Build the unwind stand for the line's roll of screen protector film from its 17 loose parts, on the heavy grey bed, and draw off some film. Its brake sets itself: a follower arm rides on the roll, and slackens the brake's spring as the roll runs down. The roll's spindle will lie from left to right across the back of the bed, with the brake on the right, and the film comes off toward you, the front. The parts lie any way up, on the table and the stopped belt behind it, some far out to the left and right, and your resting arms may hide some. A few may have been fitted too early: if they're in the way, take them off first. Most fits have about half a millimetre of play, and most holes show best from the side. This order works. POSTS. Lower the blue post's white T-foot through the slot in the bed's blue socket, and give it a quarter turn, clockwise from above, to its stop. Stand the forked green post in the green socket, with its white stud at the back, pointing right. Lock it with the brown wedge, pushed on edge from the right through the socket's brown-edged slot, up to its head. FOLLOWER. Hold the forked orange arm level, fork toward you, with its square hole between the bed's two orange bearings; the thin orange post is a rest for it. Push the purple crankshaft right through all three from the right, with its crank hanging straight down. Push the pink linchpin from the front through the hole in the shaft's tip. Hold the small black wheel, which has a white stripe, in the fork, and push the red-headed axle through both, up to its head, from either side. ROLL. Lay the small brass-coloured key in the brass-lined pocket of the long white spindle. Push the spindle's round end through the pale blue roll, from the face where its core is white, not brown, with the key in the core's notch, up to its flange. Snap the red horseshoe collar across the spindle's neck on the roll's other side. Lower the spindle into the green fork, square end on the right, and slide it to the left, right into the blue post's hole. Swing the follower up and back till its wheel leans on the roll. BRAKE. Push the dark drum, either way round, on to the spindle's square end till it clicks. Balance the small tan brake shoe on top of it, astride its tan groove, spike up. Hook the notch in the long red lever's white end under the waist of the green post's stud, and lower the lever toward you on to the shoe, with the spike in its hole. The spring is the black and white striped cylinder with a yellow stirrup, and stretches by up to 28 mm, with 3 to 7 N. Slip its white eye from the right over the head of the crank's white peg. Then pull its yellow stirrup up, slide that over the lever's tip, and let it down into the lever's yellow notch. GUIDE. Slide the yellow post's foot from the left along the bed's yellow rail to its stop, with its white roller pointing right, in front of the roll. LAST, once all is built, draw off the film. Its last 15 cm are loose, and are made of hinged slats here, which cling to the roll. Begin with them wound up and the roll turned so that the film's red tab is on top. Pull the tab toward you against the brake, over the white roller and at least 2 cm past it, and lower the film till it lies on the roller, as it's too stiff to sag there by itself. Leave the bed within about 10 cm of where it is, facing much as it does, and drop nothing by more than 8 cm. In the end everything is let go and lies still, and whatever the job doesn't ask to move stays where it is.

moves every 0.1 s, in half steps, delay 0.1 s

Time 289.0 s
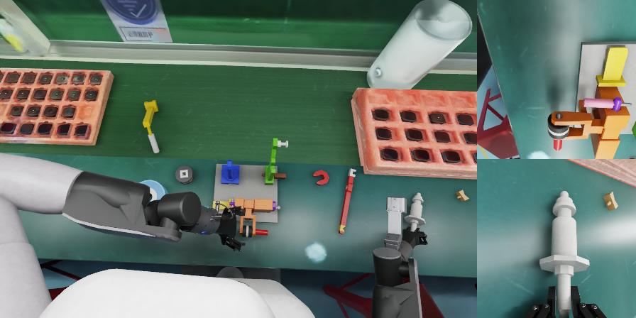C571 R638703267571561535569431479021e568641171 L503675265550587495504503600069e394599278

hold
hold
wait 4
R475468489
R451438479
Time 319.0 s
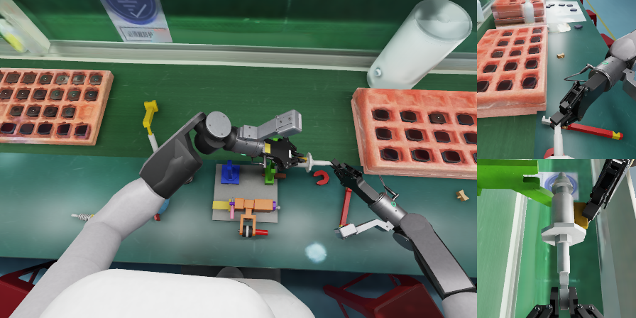C571 R565666312431500573500400500009e610619199 L544659309585552497497500400007e427647262

L500500500
hold
hold
hold
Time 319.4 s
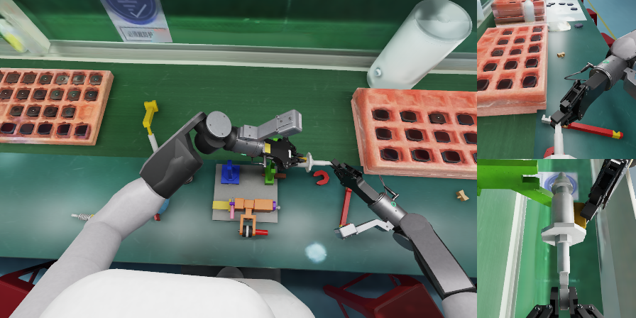C571 R565666312431500573501400500009e610619199 L544659310585553497497499400007e427646262

L500492498
L498484496
L498486498
L500490498
hold
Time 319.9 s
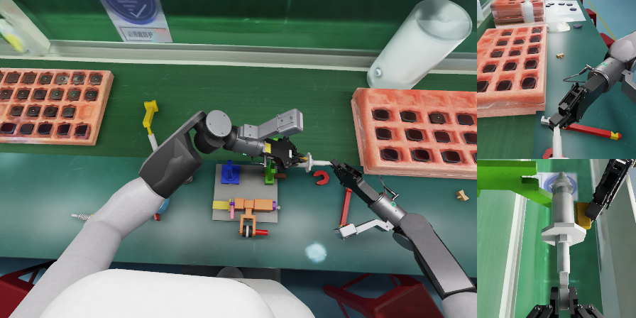C571 R565666312431499573501400500009e610619199 L544658309585553497497499400007e427646263

hold
L498500502
L496504504
L496506504
L496510502
L498506500
